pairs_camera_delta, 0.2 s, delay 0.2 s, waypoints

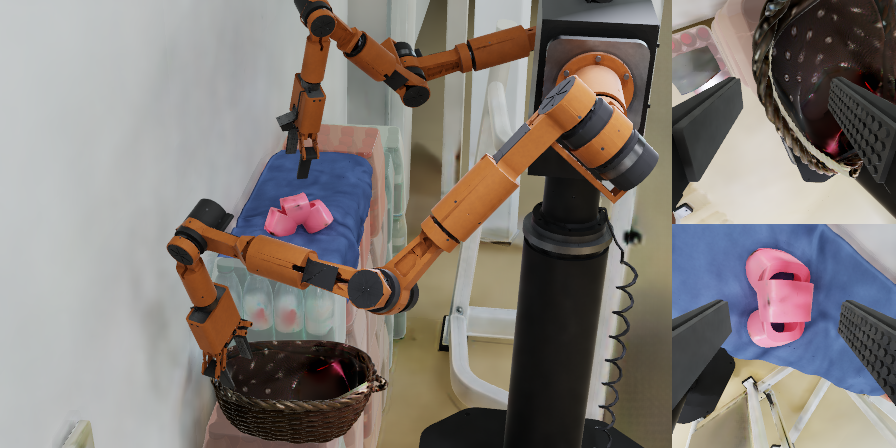R -78 -119 2095, -16 73 66, -31 -67 67, 68. L -173 253 1852, 18 65 73, 44 -72 53, 56. Camera 1264, 0 -88 -47

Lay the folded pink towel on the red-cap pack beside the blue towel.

R: position x=+0 y=-2 z=+2 rotation rx=+0.1 ry=+0.3 rz=-0.3 grip=-1 | L: position x=-5 y=+21 z=-5 rotation rx=+0.0 ry=+0.2 rz=+0.0 grip=+2
